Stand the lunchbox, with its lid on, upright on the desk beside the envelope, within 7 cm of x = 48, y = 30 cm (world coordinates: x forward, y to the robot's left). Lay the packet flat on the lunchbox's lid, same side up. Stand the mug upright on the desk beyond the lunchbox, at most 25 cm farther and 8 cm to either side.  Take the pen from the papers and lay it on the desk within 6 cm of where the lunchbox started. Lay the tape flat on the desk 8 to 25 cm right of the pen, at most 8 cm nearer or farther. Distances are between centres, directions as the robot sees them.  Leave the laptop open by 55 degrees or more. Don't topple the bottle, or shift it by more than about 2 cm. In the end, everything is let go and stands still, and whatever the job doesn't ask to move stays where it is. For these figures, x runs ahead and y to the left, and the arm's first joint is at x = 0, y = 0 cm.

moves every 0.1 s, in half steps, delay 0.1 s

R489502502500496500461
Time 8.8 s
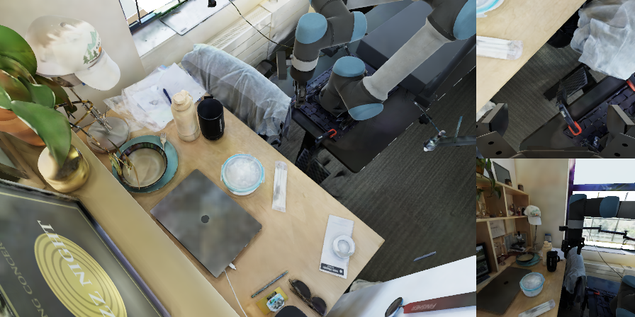C563 R551724427502600500499500600085

R478506502500494500461
R448512506500484500461
R419520510500474500490
R379530513500460500474
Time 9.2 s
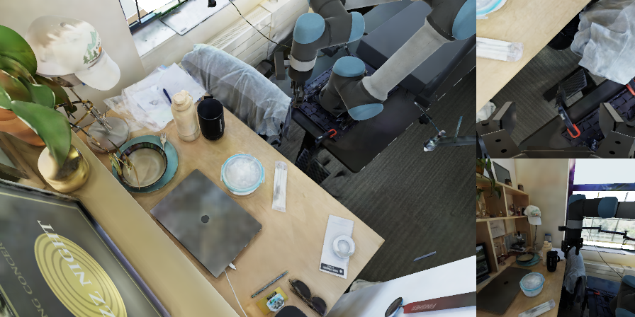C563 R547724427502600499495501600058

R349538517501450502488
R323544521501442502500
R308548524499438503500
R299552524499438503500
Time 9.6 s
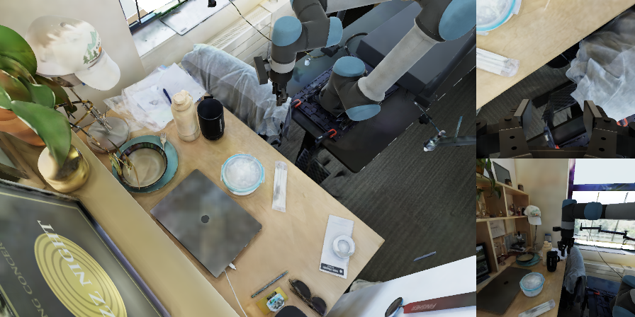C563 R529728429501600500474501597046

R296556524499438503500
R304560524501442502500
R313564523501446502500
R337562520500454500500
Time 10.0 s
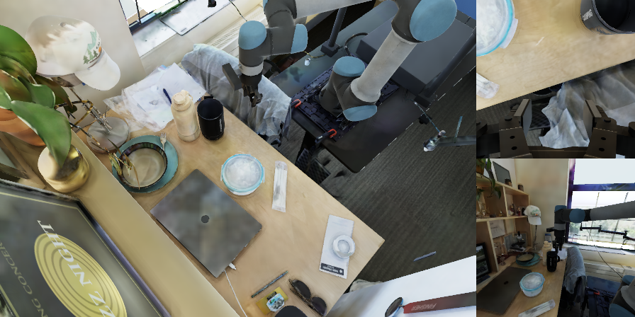C563 R505735431500600500451500587046

R359558518500460500500
R393546516500472500500
R420536511500480500500
R450526510500488500500
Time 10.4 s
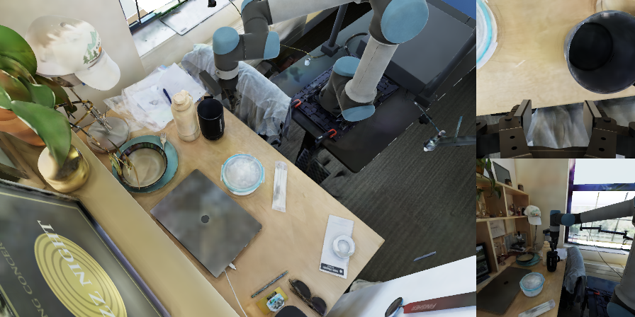C563 R489741433500600500438500578046

R471516506500492500500
R484510505
R492506502
R497506502
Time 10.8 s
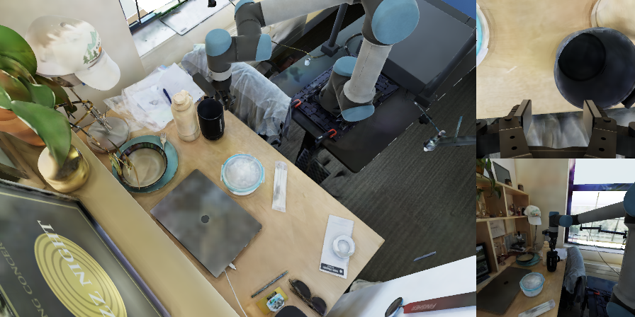C563 R486742433500600500435500576046

R497504502
R499504503
hold
hold
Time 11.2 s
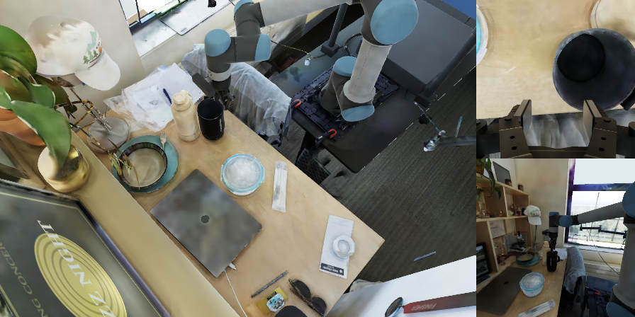C563 R485743433500600500435500576046

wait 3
R497508495
R491514489
R480534479
R471550468
R472564470
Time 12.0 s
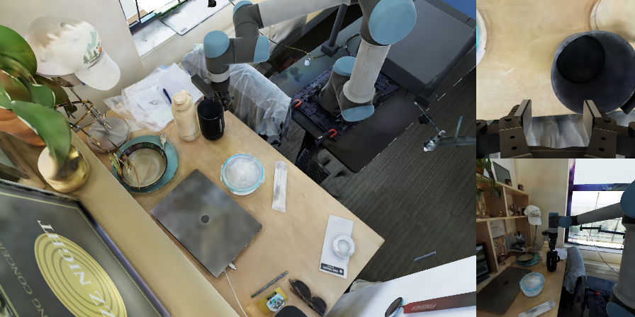C563 R484745433500600500435500576046

R477572474
R486574481
R494576487
R499576491
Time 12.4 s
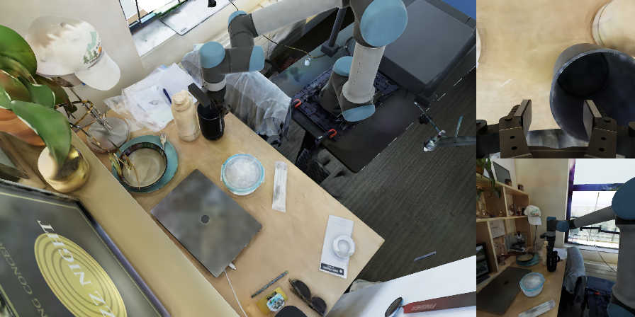C563 R481754430500600500435500576046

R500576493
R501566495
R504556495
R504538495
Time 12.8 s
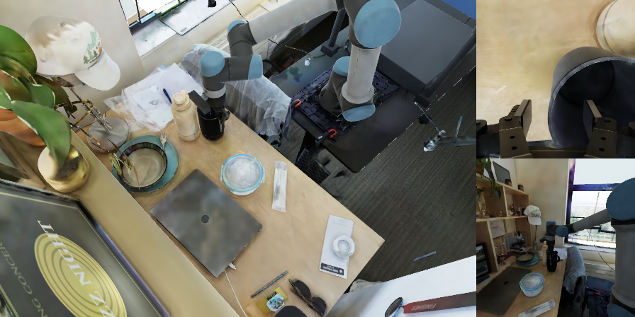C563 R481762430500600500435500576046

R504524495
R504514495501500497460
R504506495501500497460
R504502495502500499460
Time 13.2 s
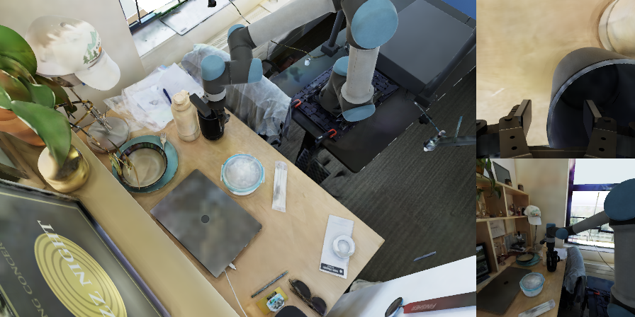C563 R481765430500600500435500576046

R502500496
R501498497500500500467
R499496498500500500481
R500496500500500500493
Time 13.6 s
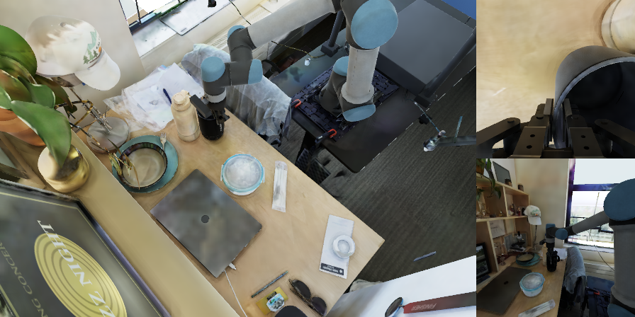C563 R481765429500600500435500576007

R498496501500500500493
R498498501500500500493
hold
hold
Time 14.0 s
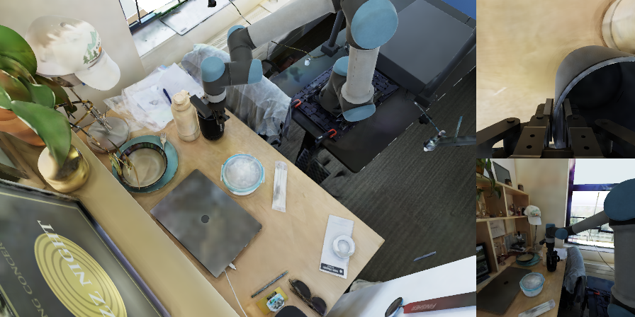C563 R481765429501600500435500576007

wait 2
R500488500
R503476501
R505440501
R508408502
R513368502
R516340500
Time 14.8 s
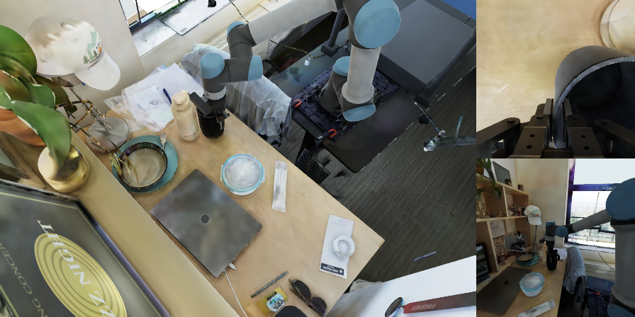C563 R482758429501600500435500576007

R524340485499492503493
R532350471499486503493
R547384436499468503493
R560416407498454501493
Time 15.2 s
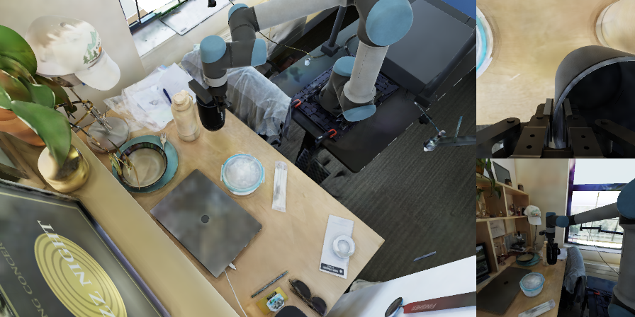C563 R484740427501600500433500574007

R577448369498438501493
R589470343498424501493
R598482323498416501493
R603490313498410501493
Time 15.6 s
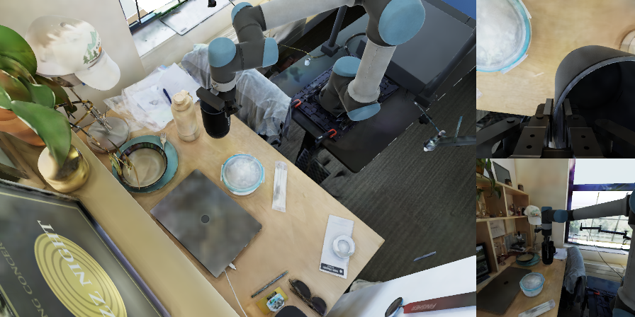C563 R493734411501600500416501554007

R606494306500408500493
R607498303500406500493
R609500302500406500493
R609504302500406500493
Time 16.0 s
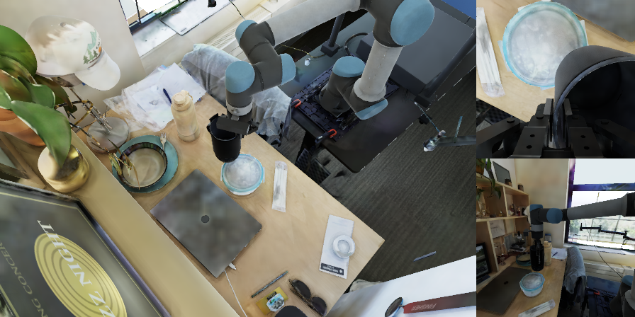C563 R505733388500600500402500518007

R610510304500406500493
R610516304500406500493
R611526306500406500493
R609536307500406500493
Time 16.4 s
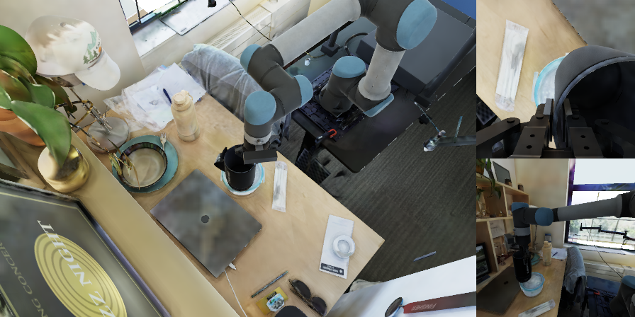C563 R518735365500600500402500479007

R610546308500408500493
R610556311500410500493
R607560318500414500493
R603562327500416500493
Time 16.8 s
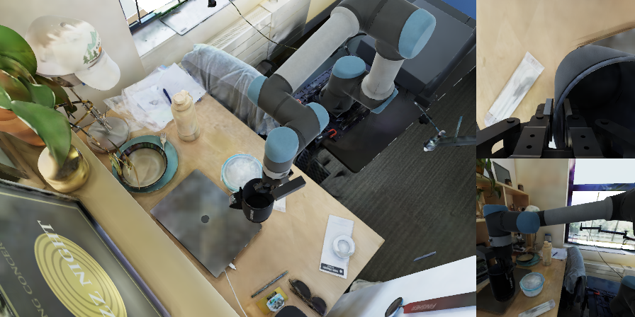C563 R531740342501600500417501444007

R588570352500428500493
R575578377498440501493
R551592415498458501493
R534604444498474501493
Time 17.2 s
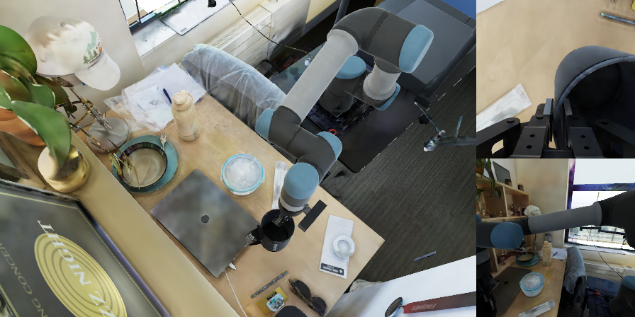C563 R541749325500600500436500423007

R521598469500486500493
R511588484500492500493
R507570493
R505556497
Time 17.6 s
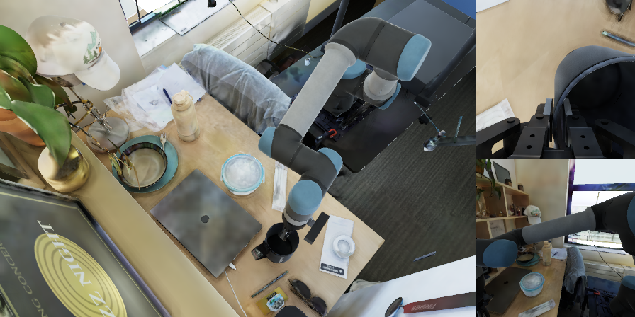C563 R543759321500600500441500419007

R504540500
R505528501
R505518501502500499533
R505512501502500499533
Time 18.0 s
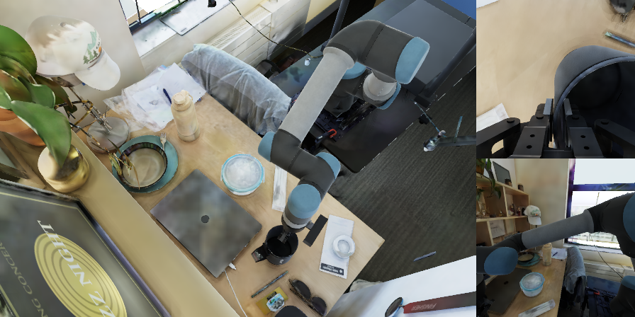C563 R543763321500600500441500419007

R505510501502500499533
R504508502500500500533
R504506502500500500522
R503506501500500500508
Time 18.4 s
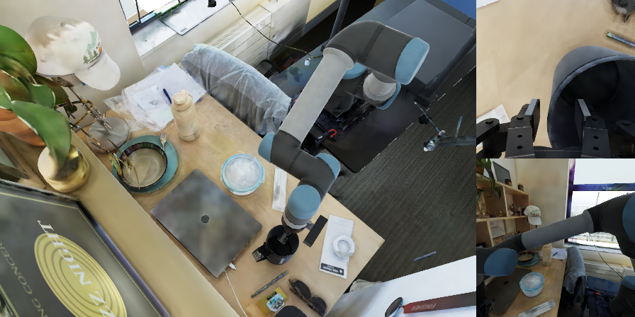C563 R543764321500600500441500419040

hold
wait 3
R498486501
R498474501
R498438501
